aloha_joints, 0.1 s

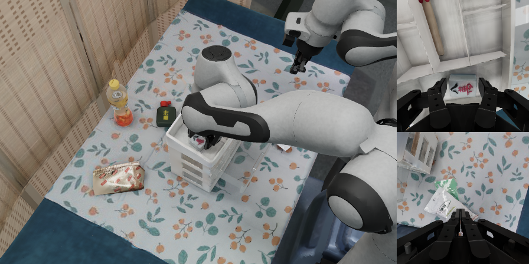R joints 9 -50 -13 -165 -10 124 -49, 324 -261 275, 16 3 -99, 16 -99 0, 2. L joints -20 5 -6 -123 13 125 30, 505 42 220, 5 17 -98, -95 32 0, 51. Camera 264 610 1327, 20 -46 -87, -92 -39 0
[-0.347, 0.087, -0.102, -2.142, 0.228, 2.189, 0.521, 0.60, 0.158, -0.880, -0.224, -2.876, -0.173, 2.171, -0.861, 0.02]

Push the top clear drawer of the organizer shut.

[-0.349, 0.075, -0.105, -2.129, 0.224, 2.164, 0.524, 0.60, 0.214, -0.885, -0.144, -2.903, -0.133, 2.156, -0.707, 0.00]
